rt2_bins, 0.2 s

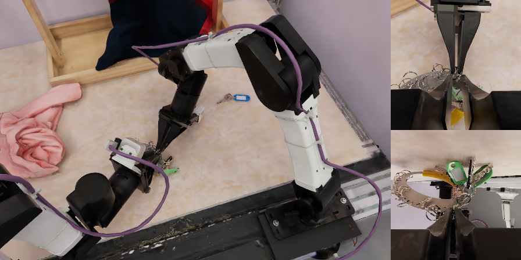R 244 -21 70, -44 53 -72, -73 -68 -5, 6. L 220 5 82, 68 -73 -11, -73 -68 0, 14. Camera -118 3 724, 50 -15 -85, -30 -95 -1

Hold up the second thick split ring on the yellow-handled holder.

0 128 128 128 128 128 128 255 128 128 128 128 128 128 217
